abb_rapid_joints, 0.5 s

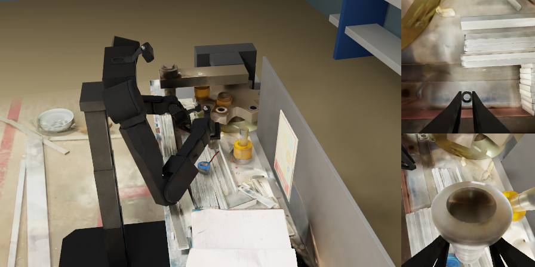R joints -19 11 43 -106 -20 26 68, 351 62 158, 35 58 -74, 93 -30 20, 48. L joints -18 -25 -12 119 18 21 -68, 276 251 69, 46 -2 -89, -1 -100 1, 14. Camera 68 -1545 1286, 12 82 -56, 99 -14 0
T_ROB_R: MoveAbsJ [-19.5,11.0,43.0,-105.8,-20.1,26.4,67.5], vmax, fine, tool0;
T_ROB_R: g_MoveTo 48.3;
T_ROB_L: MoveAbsJ [-17.9,-24.8,-11.7,119.3,17.9,21.1,-67.8], vmax, fine, tool0;
T_ROB_L: g_MoveTo 13.7;

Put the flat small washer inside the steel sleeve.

T_ROB_R: MoveAbsJ [-10.9,5.7,45.4,-104.0,-14.0,24.0,50.4], vmax, fine, tool0;
T_ROB_R: g_MoveTo 4.2;
T_ROB_L: MoveAbsJ [-23.0,-29.0,-6.5,125.5,21.3,20.0,-63.7], vmax, fine, tool0;
T_ROB_L: g_MoveTo 0.0;
